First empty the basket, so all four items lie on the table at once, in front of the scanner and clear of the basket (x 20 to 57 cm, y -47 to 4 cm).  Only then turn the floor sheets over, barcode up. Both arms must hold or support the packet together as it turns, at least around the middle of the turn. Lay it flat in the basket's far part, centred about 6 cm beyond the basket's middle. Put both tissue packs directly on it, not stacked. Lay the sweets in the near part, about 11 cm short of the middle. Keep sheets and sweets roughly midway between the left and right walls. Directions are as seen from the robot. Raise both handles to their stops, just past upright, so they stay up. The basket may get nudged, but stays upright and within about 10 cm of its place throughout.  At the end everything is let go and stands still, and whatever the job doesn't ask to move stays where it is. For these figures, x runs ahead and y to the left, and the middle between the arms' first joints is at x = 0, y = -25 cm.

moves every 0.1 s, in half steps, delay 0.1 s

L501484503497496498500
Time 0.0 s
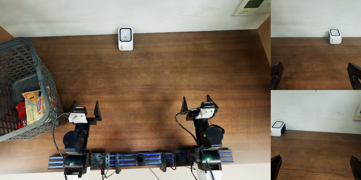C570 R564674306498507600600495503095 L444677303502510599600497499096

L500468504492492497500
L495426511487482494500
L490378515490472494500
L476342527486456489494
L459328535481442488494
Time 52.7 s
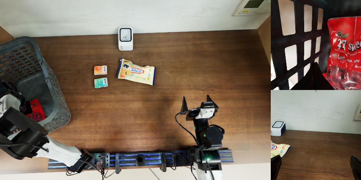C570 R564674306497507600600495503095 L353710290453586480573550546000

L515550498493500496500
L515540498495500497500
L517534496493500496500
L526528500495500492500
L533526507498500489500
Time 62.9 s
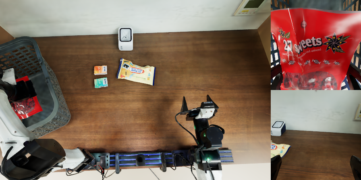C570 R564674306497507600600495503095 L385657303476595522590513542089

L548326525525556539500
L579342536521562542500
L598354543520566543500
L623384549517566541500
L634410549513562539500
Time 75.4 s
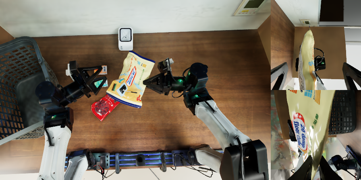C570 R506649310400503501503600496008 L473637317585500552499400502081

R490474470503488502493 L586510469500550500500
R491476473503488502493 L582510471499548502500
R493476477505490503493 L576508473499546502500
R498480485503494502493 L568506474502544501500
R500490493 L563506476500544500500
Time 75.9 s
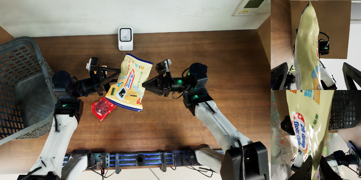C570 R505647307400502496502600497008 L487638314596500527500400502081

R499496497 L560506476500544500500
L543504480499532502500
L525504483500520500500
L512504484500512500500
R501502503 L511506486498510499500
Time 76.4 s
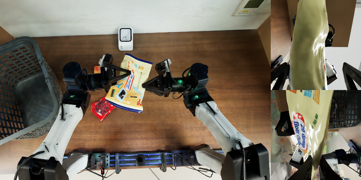C570 R505645306400501495501600498008 L495638312600500510500400501081

R500502504 L510508488496508500460
R500502504 L512510489494508501460
R500502504 L510512492494506501460
R498512503 L510504492500504500460
R498512503 L510502492503504499460
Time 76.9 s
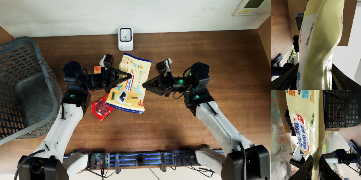C570 R506644306400501494501600499007 L495638312600501508500400504041

R498512503 L508500491503504499461
R496512502 L508500491503504499462
R496512502 L508500491503504499462
R498512503 L508500491
R498514503 L508500491
R496514502 L508502491
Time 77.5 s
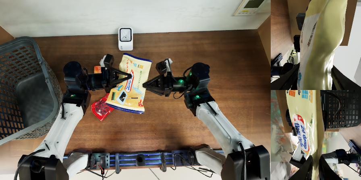C570 R506644306400501495501600499007 L495638312600500507500400503039

R496514502 L508500491
R497514505 L508500491
R497514505 L508502491
R497514505 L508502491
R495514504 L508502491
R497512505512500500494 L509498489516502501490
R496510507526500500494 L510496488531502503490
R495504511560500502494 L510488485566502504490
R495498516591500503494 L510482480597502504490
R495490518613500505494 L509476478619502506490
R496482521624500505494 L511476476631502507490
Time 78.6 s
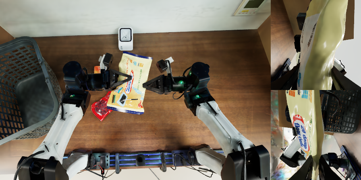C570 R506644307400502495500596527007 L495637311600501507502403476038

R495478523629500506494 L511480476635502507490
R495478523632500505494 L512488477637502508490
R496476521632500505494 L511494479634502509490
R497472519633500506494 L512498481637502508490
R497468517633498506494 L512500484637502508490
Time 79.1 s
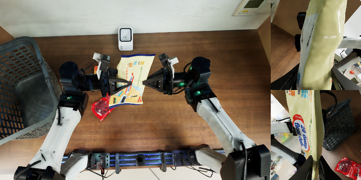C570 R505640309400502496498542591007 L495632307600500506506457410038

R496466514632498505494 L510504488634502509490
R495464511632496505494 L510508492634502509490
R496462507632496505494 L510510495634500509490
R494462501632494505494 L511510498632500508490
R493462496631492507494 L510510499631500507490
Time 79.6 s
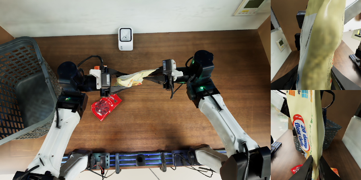C570 R506634312400503500499463593007 L495630305600500505505537407038

R494462491632492505494 L510510504631498507490
R494464484630490504494 L510508506629498508490
R494464480630490504494 L509506508628498507490
R493466474633488503494 L508502510631500507490
R495474471609488503494 L509502508607502506490
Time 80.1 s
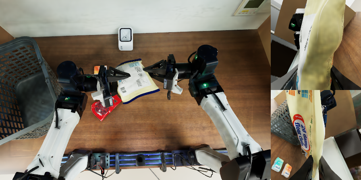C570 R506628314400502502499411546007 L495630306600500506503589454038

R493480470589486502494 L509502508586502507490
R492492471556486502494 L507504507552500504490
R492498476532486501494 L508506505529500502490
R492502476516486501494 L508508505513500501490
R491504477507486500494 L508508503
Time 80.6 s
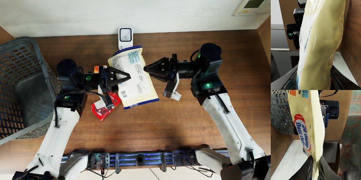C570 R506624313400502503499400504007 L495629307600501506500600497038

R491506477504486500494 L508508503
R491506477502486501494 L508508503
R491506477500486500494 L508508503
R491506477500486500494 L508508503
R491506477500486500540 L508508503
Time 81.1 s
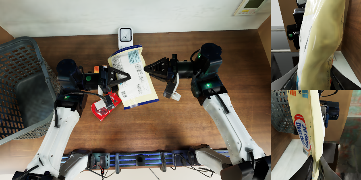C570 R506624313400502503498400501007 L495629307600501506499600500038

R491506477500486500540 L508508503
R493506481497488501531 L507508504
R500512500496498500508
R502514508
R501514510494504498500
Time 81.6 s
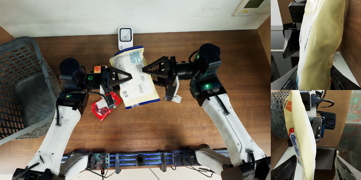C570 R505623309400501495499400499052 L497630308600501505499600498038

R501514510494504498500
R501514510494504498500
R501514510494504498500
R502514508494502498500
R500512507
R500512507
R501512506
R500508504
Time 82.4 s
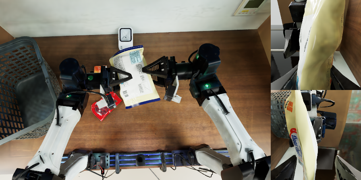C570 R505624309400501495499400500052 L497630308600501506499600498038

hold
hold
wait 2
R516504501502510501500
R533510500502520501500
R550512499501530503505
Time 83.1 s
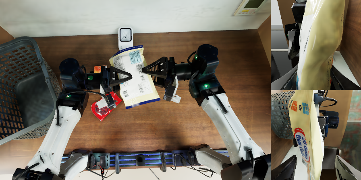C570 R505627310400502497498400503052 L497630308600501506499600498038

R559500497507534504505
R574502495494550506509 L467482503493482500490
R589512497479564508507 L436464507486462500490
R596522502468574517510 L389442515479434499490
R596530509460578527507 L360428523479416499490
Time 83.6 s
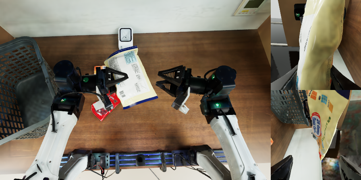C570 R520632308403500526502400509065 L491628307599502516499600491038

R587546519448576541511 L341422530477406495490
R583554526444574552508 L335414533480402494490
R581558530441572560506 L331420528479402492490
R583558529442574562500 L329430524476402489490
R586552528446576563500 L325450519474404486490
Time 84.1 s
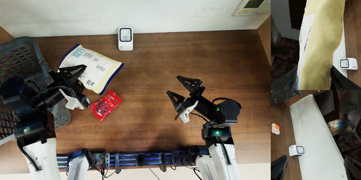C570 R534645308425496566535413534078 L458617311569510572515595472037

R589554528446578563500 L322464515474404481490
R590558526448578564500 L322484513471406475490
R590554522452578562500 L319500513467406470490
R584544517460570555500 L317520512466406464490
R576534515470564547500 L314532510467406463490
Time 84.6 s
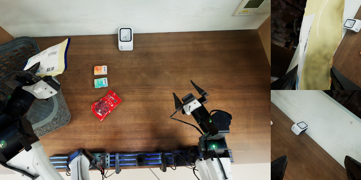C570 R548660311462509592577449537079 L425616313516525596548583470037

R553514510484544533500 L315544504466404460490
R535498505495528518500 L315550501466404460490
R519490503502514508500 L325566500465402461490
R510488499504508505500 L331578502464402463490
R504488498503504502500 L352600506459402467490
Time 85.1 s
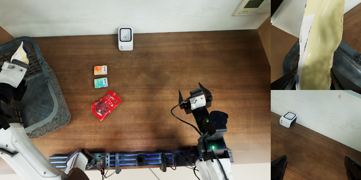C570 R555664313480516597591466524079 L392631315473553581581558489037

R503488499 L367614513457404471490
R501488498 L395628521456412477490
R500488500 L409632525456414484490
R498488499 L424636527455420488490
R498490499 L430636532457422494490
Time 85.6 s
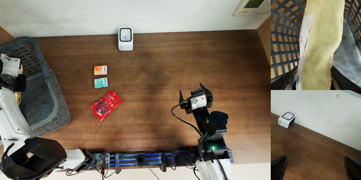C570 R556664313482516597592467522079 L373662320457583536590539517037

R498492499 L441636534461428499490
R500492500 L449638539463432503490
R500494500 L465618532479452503490
R500494500 L473598528495470504490
R499494502 L479566518502482504490
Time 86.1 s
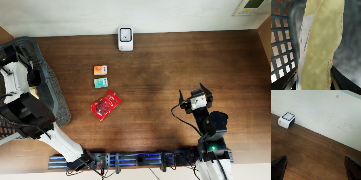C570 R556664313482515597592467522079 L367693328459591497584539538037

R500494500 L487556506499490502490
R500494500 L501570498495494492490
R500494500 L510580495494496487490
R500494500 L515576495496498483514
R500494500 L517568496498498485508
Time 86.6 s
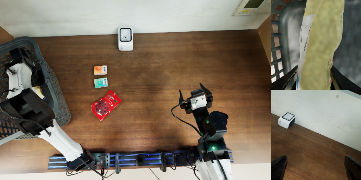C570 R556664313482515597592467522079 L367703331460592500582536544038

R500494500 L510552495498498489514
L507546488494498491506
L504538486491498492500
L501536487490498494500
L501534487492498495500
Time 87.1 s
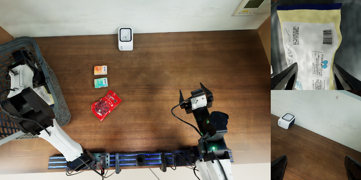C570 R556663313482515597592467522079 L368705333463593502583532546052

L501534487492498495500
L503532488492500495508
L502526489493500496508
L503516492495500497500
L502506494
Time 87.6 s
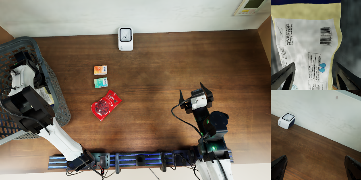C570 R556663313482515597592467522079 L369709332465594499584532545059

hold
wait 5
L515488507504500493500
L529478514510500488500
L534436524521502482500
L536394532531502481500
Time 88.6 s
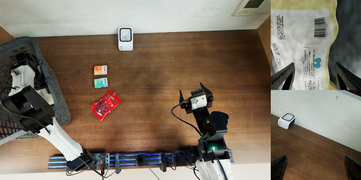C570 R556663313482515597592467522079 L372710330470595497585528544059

L525336528542506486500
L507286526553506495500
L493256515556508505500
L491254504554512508500
L507268497550518510509
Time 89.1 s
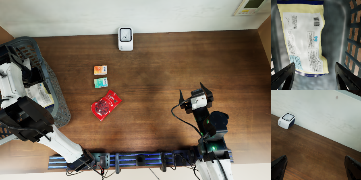C570 R556663313482515597592467522079 L375680329480597515588511547059

L520278494547520511509
L557294503544522513510
L587304512544524516507
L628352529536524518509
L664392547532526518506
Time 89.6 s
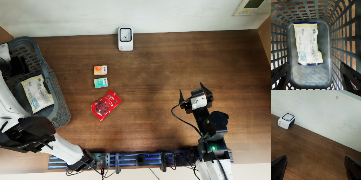C570 R556663313482515597592467522079 L383651328479592534591506540075

L677442550522522514509
L667484542516514512507
L647528534510508511509
L633554525507504507506
L610580513506500502507
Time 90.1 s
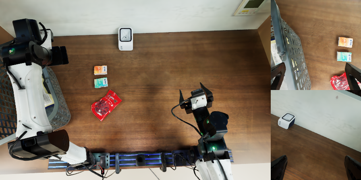C570 R556663313482515597592467522079 L419650340482587547597509521090

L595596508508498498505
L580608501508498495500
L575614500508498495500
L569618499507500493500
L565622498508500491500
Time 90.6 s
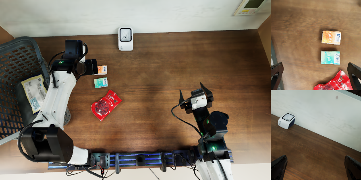C570 R556663313482515597592467522079 L439679343486587547598506517095

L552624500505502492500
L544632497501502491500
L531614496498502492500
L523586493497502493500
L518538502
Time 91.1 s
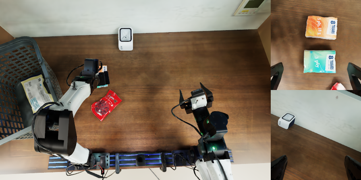C570 R556663313482515597592467522079 L447706343490587549599501517095

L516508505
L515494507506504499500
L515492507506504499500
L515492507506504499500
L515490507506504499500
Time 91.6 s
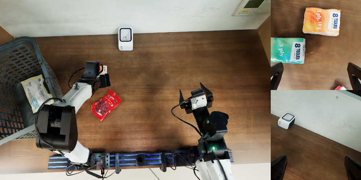C570 R556663313482515597592467522079 L447710342491587549599501517095

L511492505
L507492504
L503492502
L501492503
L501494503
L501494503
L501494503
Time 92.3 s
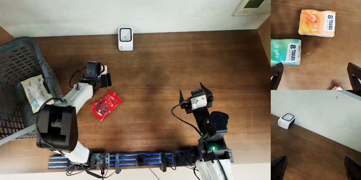C570 R556663313482515597592467522079 L449710343492586550599500515095

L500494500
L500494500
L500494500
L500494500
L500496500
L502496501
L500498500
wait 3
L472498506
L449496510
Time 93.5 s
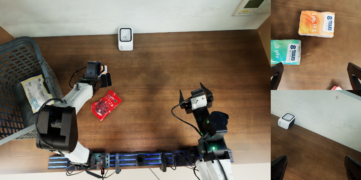C570 R556663313482515597592467522079 L449709343492586550599500515095

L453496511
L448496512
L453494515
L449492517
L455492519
